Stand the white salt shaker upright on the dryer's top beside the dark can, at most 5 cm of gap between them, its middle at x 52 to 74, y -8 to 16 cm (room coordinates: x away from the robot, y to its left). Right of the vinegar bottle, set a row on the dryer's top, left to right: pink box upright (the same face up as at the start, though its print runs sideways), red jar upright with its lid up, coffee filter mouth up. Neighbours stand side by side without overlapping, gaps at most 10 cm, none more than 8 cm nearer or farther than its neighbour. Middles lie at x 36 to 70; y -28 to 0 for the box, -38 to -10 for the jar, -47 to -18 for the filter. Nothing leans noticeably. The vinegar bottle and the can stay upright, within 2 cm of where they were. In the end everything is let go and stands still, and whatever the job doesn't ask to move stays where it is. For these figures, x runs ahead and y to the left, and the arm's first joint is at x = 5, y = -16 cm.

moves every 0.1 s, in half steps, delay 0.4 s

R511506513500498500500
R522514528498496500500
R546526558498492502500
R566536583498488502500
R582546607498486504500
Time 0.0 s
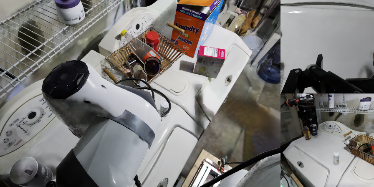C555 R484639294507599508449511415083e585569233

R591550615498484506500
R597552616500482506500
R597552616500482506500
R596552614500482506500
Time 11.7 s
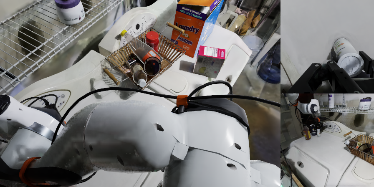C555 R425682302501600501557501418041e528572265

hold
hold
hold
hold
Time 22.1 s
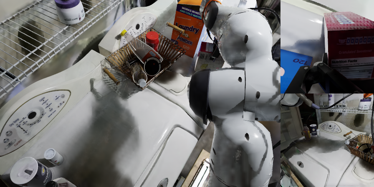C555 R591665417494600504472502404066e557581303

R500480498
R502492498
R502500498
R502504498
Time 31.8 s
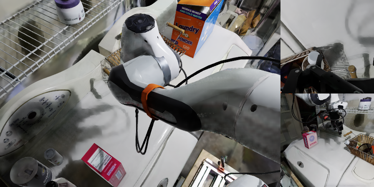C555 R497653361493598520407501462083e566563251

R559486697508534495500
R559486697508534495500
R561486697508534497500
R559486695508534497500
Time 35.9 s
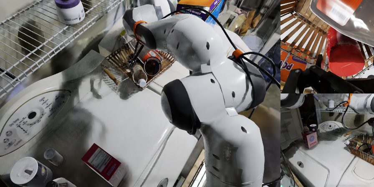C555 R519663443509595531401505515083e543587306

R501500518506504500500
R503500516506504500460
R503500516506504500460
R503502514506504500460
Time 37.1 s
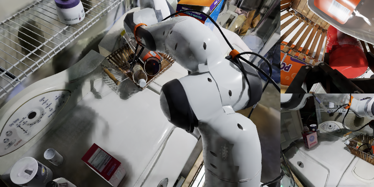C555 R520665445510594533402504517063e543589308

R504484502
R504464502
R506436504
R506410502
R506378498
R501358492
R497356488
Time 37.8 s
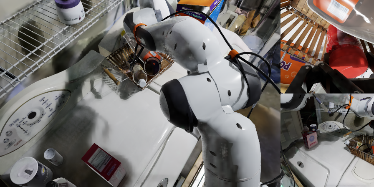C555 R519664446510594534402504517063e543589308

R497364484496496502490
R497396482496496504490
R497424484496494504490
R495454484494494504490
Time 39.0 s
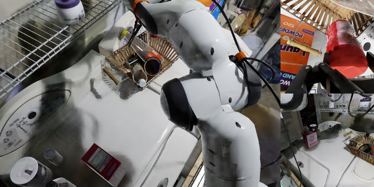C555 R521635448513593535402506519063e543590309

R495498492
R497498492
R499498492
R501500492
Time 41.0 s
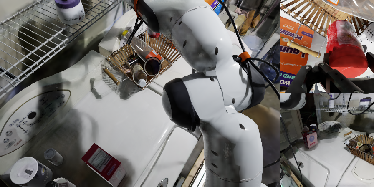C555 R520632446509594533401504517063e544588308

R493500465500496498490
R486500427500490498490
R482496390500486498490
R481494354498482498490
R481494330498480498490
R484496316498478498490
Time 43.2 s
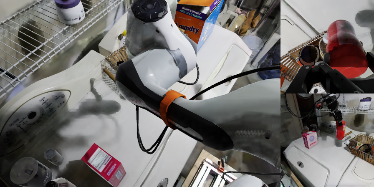C555 R501634358494594534404504474063e575566238

R469580383502482506490
R468592397502482506490
R469600407502482506490
R475600432502488506490
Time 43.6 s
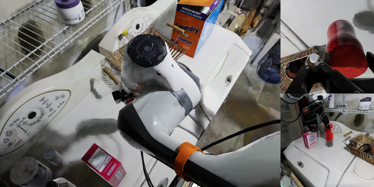C555 R498642337492594534408506462063e585570227

R481596454502494506490
R486574477
R489554491
R486532501
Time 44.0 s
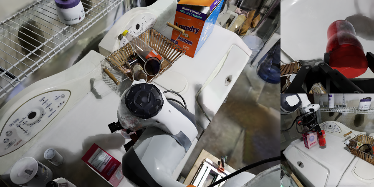C555 R493657321488593533413506451063e591574223

R485520507
R487508509
R491508509
R493508508498506500490
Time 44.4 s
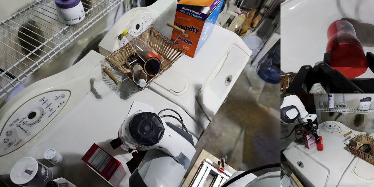C555 R493671315485593534414505449063e591574223

R493508508498506500490
R493508508498506500490
R493508508498506498490
R495508508
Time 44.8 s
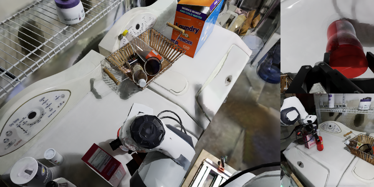C555 R492672315484593534414504448063e590573223

R496508506
R498508506
R498508506
R498508506
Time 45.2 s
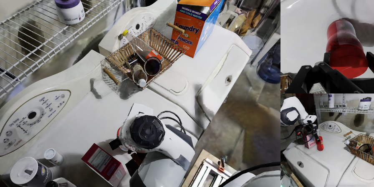C555 R492672316484592535414503450063e590573223

R498508506
R498508506
R498508504
R498508504
R498508504
R498508504
R498506504
R500506504
R500508502
R500508502
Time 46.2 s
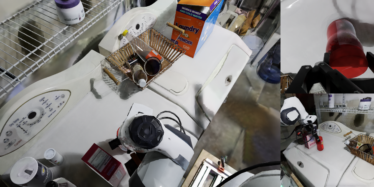C555 R491672316484592535413503450063e589573223

R500508502
R500504502498500500520
R500500500500500500520
R500500500500500500520
R498496502500500500514
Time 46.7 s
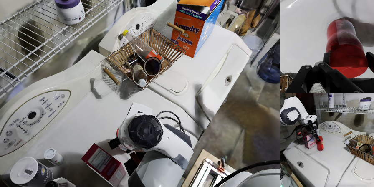C555 R491672316484592535413503450063e589573224

R498490502502500502505
R498488504
R500468496
R505450488
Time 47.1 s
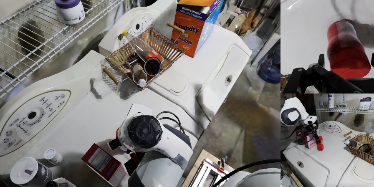C555 R492673316485593534413504450081e588572224

R519414489504498500500
R531384490504496498500
R541396537507490492500
R552422582509484491500
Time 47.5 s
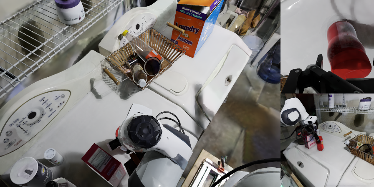C555 R491673316484593534413503450083e589573224

R561458623509480485500
R565480649509480481500
R558490663511478481500
R549494670511478481500
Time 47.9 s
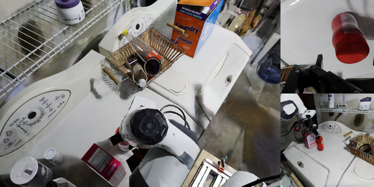C555 R494661318485591537414506450083e593576220

R547496672511478481460
R547494676511478481460
R549494678511478481460
R551492678514478479469
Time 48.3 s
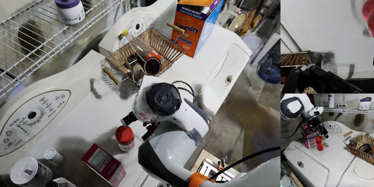C555 R504658337487590542419515443083e588573224

R552492681514480479479
R552492681514480479489
R552492681516480479500
R552492683516478479500
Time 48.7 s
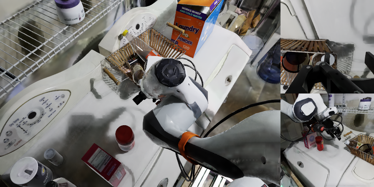C555 R511659359489588546426524437056e579566237

R549492668514480479500
R544492654513482481500
R527490616509486487500
R515486587507488490500
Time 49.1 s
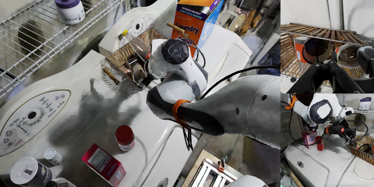C555 R518659382492586551434534433040e570564252

R504484554504492494500
R499480534504494496500
R498480520
R501480514
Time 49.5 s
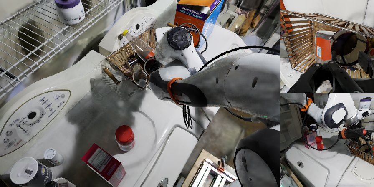C555 R525661401495583555442543430040e563564265

R501480512
R503480512
R501482510
R502488506
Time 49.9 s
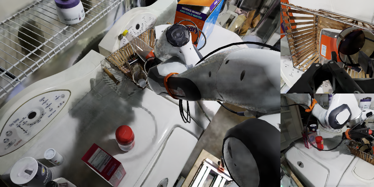C555 R525661405495583556444544430040e561565269

R500494500
hold
R500502496
R500502496
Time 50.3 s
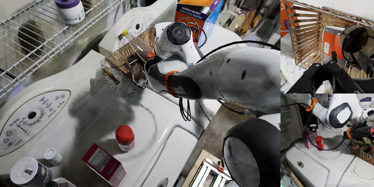C555 R526659407495582557445546430040e561565269

R502502496
R502502496
R502502496
hold
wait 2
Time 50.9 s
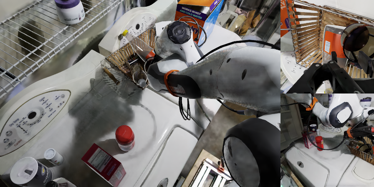C555 R525658407495582557446546430040e561565269

hold
R501514510
R502530520
R502548532
R501560544
R496558552
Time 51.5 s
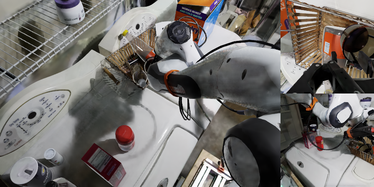C555 R526659407495582557446545429040e561565269

R494554552
R495538546
R497526538
R498514530
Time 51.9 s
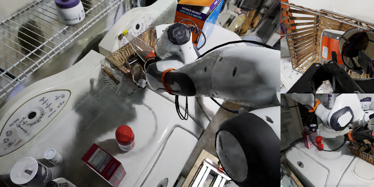C555 R526664408495584555445543428040e559566272

R498506522
R499502518
R499500516
R499502514504498502460
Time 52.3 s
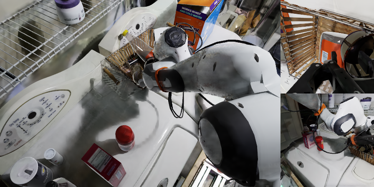C555 R526670412495584555445544428040e554568278

R499502514504498502460
R499504512504498500462
R501504510504500500472
R502502506502500500482
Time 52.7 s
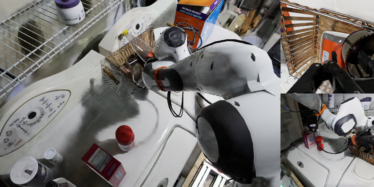C555 R525670413495583555446544428039e554568279

R500500502500500500492
R502500500500500500494
R500500500500500500494
R500500500500500500494
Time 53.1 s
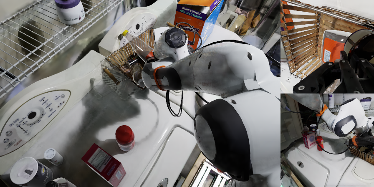C555 R525671414494582556446545429007e553569280

hold
hold
hold
hold
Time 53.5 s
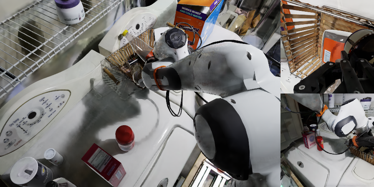C555 R525671415494582556446545429006e553569280

R500482500
R500464500
R502452496488500499494
R503444488472500500494
R503442482456500501494
R500442478446500502494
R496444478440498503494
R495452482438498503494
R495458490438498503494
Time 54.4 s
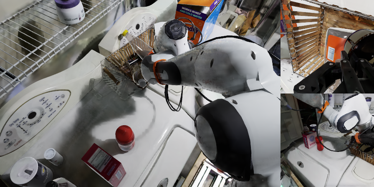C555 R526666416495586551445541427006e553569280

R494466498438498501494
R492474501442498500494
R492476505448498500494
R491482509460500499494
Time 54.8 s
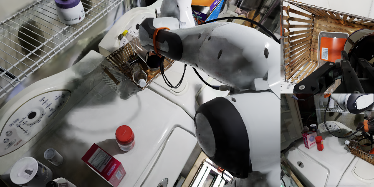C555 R526657412493597525445517418006e553570282

R493486510472500498494
R494488506482500499494
R492486499486498499494
R494484496490500499494
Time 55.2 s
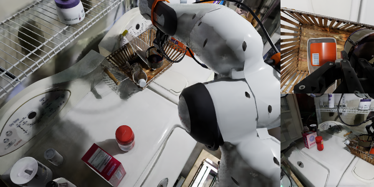C555 R527653410492600497445493417006e549576294

R494484494494500500494
R497486492
R497486490
R497488490
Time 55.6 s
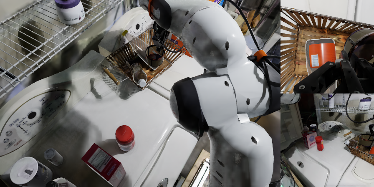C555 R526653412493599489445487417006e547582302

R498492494
R500498496
hold
hold
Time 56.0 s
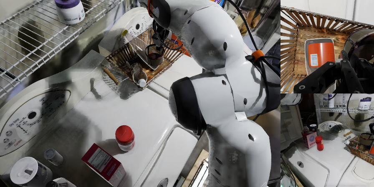C555 R526652412493599487446486417006e547583303

hold
R498500480
R497498460
R494496417
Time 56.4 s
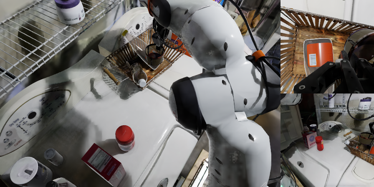C555 R526651411493599487446485417006e547583303

R491490377
R492486343502502500494
R494484321
R495490307
R497500301506500500494
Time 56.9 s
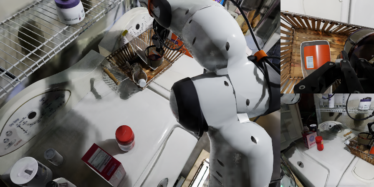C555 R525651408492599485445483418006e548581300

R493530307508500501494
R490558317508500499494
R486600344508500499494
R484630370508500499494
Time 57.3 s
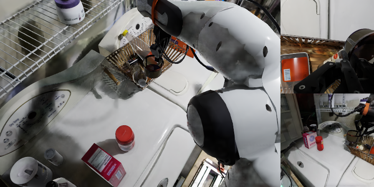C555 R523648388492598483444482419006e553571283

R483652402508498499494
R486664423508498499494
R490656445508498499494
R491644457508498499494
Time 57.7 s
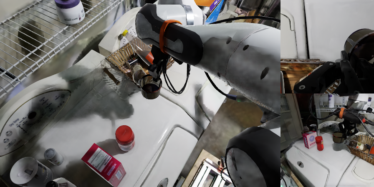C555 R520654365491598483443481420006e561565266

R492612473506498500494
R491586483
R493560489
R493546491506496502494
